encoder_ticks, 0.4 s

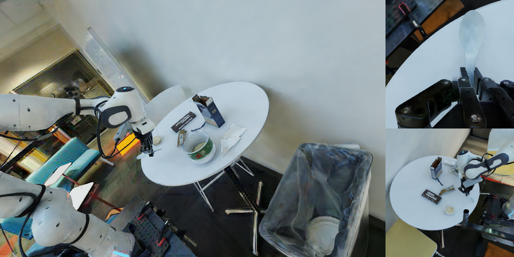R joints -3 -9 4 -143 18 119 37, 387 66 65, -25 26 -93, 74 67 -1, 11. Camera 243 -761 509, 38 78 -50, 60 -62 -50
2016,1941,2095,426,2254,3401,2466,11

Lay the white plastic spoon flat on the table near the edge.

2027,2006,2102,400,2305,3483,2455,0
